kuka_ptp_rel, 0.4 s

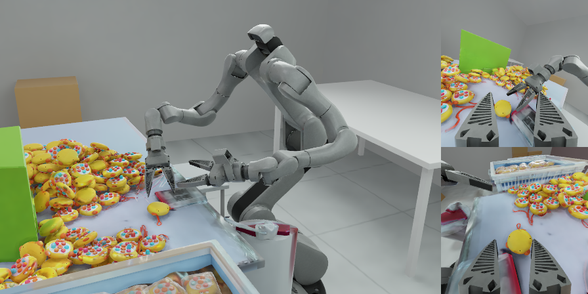R joints -29 -23 -32 -107 -12 -51 70, 479 74 82, 9 69 -72, 98 -19 -6, 94. L joints 96 17 -26 -132 -35 23 -46, 402 170 191, 72 -66 -19, -60 -74 31, 119. Base. Camera 821 1665 862, -33 -88 -34, -94 35 0

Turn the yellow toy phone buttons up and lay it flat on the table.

R: PTP_REL {A1 10.96, A2 -5.59, A3 -9.89, A4 5.85, A5 1.12, A6 13.00, A7 3.26}
R: GRIP(118.0)
